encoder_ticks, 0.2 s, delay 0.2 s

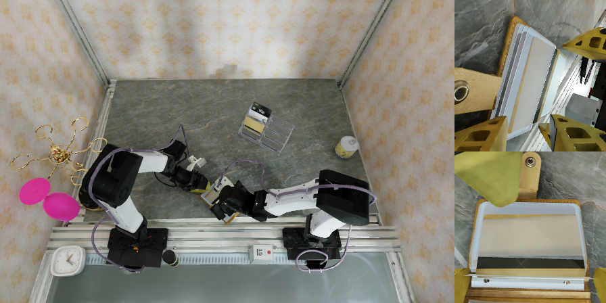R joints 74 89 33 3 18 22, 145 10 24, 45 46 -76, 72 -69 0, 91. L joints -20 97 37 -23 55 -10, 171 71 33, -26 -78 -57, -16 -54 82, 27. Camera -189 15 960, 49 -2 -87, -1 -100 2
2886,3057,2419,2081,2248,2294,91,1821,3146,2472,1792,2677,1938,27

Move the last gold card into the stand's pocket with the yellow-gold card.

2889,3058,2423,2076,2249,2297,78,1820,3151,2469,1786,2651,1941,28
